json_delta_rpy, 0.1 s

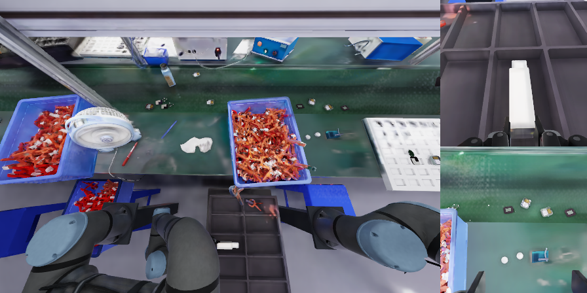R 371 -537 437, 49 -1 -87, 1 -100 2, 88. L -121 19 -138, 0 -74 -67, -100 0 -1, 26. Camera 117 2 648, 37 1 -93, 2 -100 -1

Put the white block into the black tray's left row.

{"left": {"position": {"x": 0.1, "y": 0.0, "z": -2.4}, "grip": 0.00}}
